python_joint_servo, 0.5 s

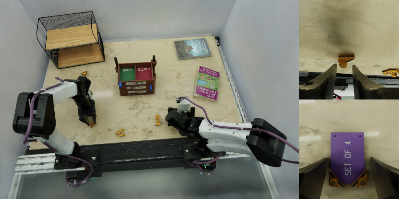R joints 55 55 11 -15 41 46, 179 -212 20, 75 -7 -65, -7 -100 3, 79. L joints -10 95 51 -54 3 -22, 187 247 30, -16 -4 -99, 20 -98 1, 30. Camera -166 -35 902, 47 -3 -88, -8 -100 -1
right.servo_j([0.959, 0.960, 0.199, -0.260, 0.722, 0.797])
right.gripper.move(0.079)
left.servo_j([-0.173, 1.658, 0.890, -0.937, 0.056, -0.377])
left.gripper.move(0.030)

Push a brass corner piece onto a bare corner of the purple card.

right.servo_j([0.951, 0.960, 0.191, -0.234, 0.713, 0.792])
left.servo_j([-0.171, 1.685, 0.892, -0.938, 0.061, -0.382])
